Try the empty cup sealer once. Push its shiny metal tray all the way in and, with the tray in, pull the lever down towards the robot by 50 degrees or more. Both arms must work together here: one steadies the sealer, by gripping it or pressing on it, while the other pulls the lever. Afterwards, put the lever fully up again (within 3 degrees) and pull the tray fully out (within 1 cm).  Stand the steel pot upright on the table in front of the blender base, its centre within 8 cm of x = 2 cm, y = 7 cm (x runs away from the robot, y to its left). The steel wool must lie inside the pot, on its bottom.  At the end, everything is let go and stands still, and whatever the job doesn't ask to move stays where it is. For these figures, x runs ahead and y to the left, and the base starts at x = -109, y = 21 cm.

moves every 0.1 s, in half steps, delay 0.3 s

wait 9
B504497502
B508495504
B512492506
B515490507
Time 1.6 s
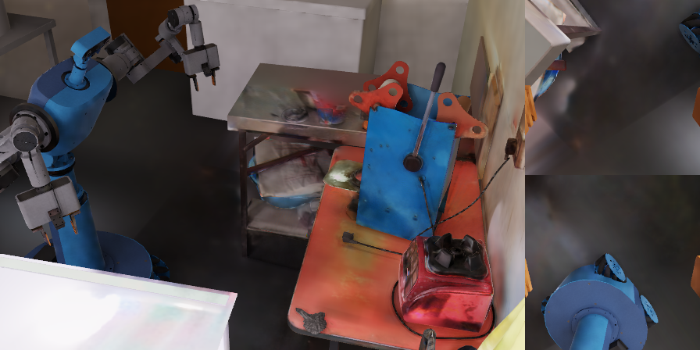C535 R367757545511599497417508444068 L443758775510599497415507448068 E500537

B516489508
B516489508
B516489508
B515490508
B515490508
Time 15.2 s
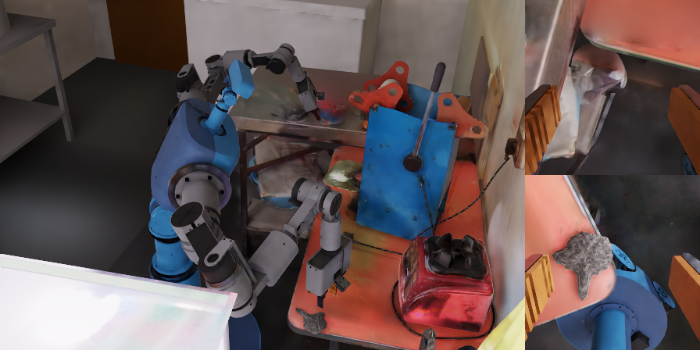C535 R540776508501600499436500423049 L559769737546588515511511401047 E500536

R502538531499506508500 L615528504497464475500
R502532527497506506500 L613528503497466475500
R501528522497506504500 L611526501499468478500
R500522518499504504500 L591522500498474482500
R500518514 L573518498498478486500
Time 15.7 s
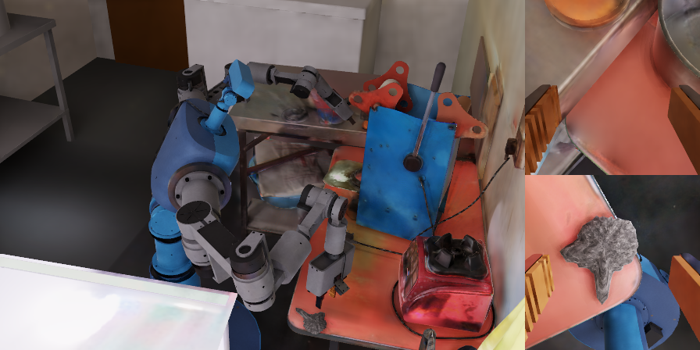C535 R541787516494600498430495429049 L589776740558575532547500412047 E500536

R501512508500502502500 L548512501499486490500
R501508506 L529508496501492494500
R499504504 L514504500
L504502499
hold
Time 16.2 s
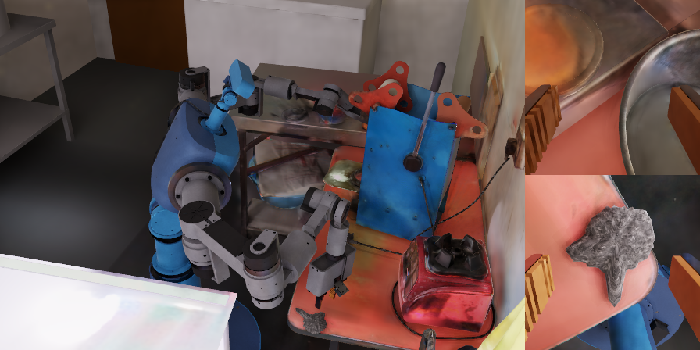C535 R541791519492600498428493431049 L606779740560568542562493422047 E500536

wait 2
R491510507502500502500 L501508496
R480520515504500503500 L503518494
R457542530507500507500 L505536491
R442558542509498509500 L508550489
R444562541507498509500 L505554491
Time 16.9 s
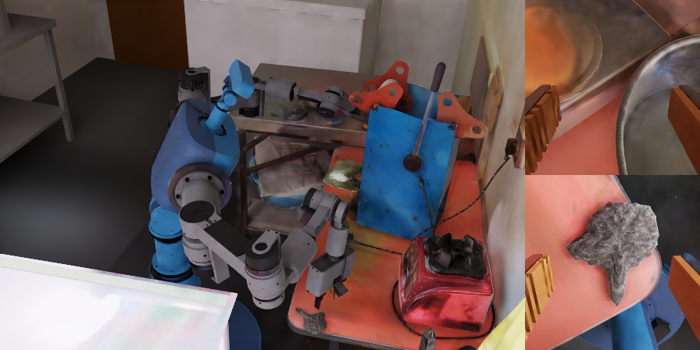C535 R539793521491600499428493431049 L607781740560568542563493422047 E500536

R453562532507498507500 L501552496
R473556517 L500544500
R489548505 L500534500
R498534502500500500495 L500522498
R498524500500500500495 L500514498
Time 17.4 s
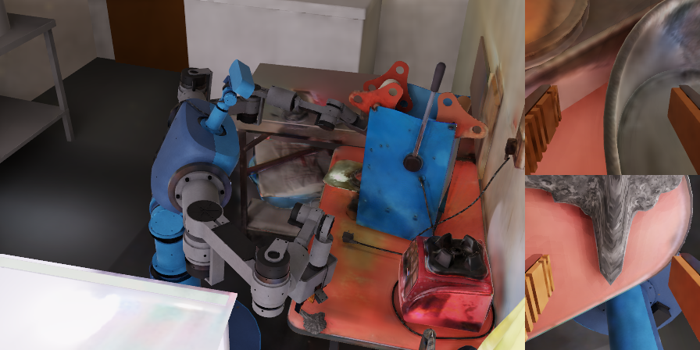C535 R527808530485599506430493429049 L608794738560568542563493422047 E500536

R498512500500500502492 L500506500500500500460
R498504500500500502492 L500502500500500500460
R500502500500500500492 L500500500500500500479
R500500500500500500492 L500500500500502500493
R500500500500500500492 L500502500500502500494
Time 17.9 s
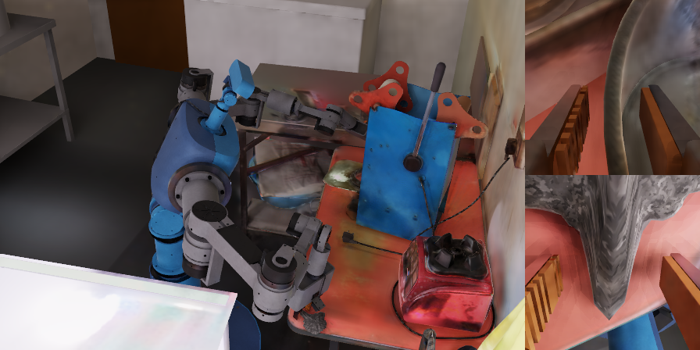C535 R527813530485599506429493430040 L608797738560568542563493423015 E500536

R500500500500500500492 L500502498500500500494
R500500500500500500492
R500500500500500500492
R500500500500500500492
R500500500500500500492
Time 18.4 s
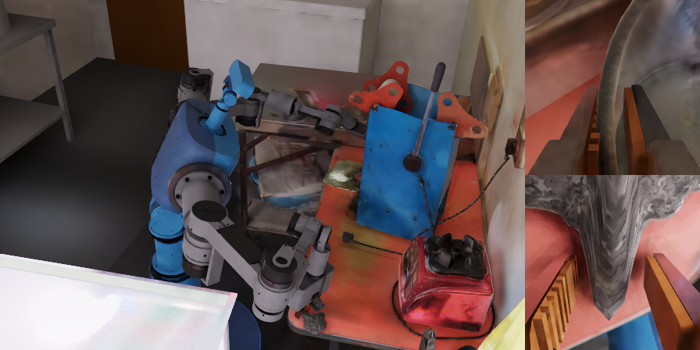C535 R527813530484599506429493430025 L608797738560568542563492422008 E500536

R500500500500500500492
R500500500500500500493
R500500500500500500494
R500500500500500500495
R500500500500500500495
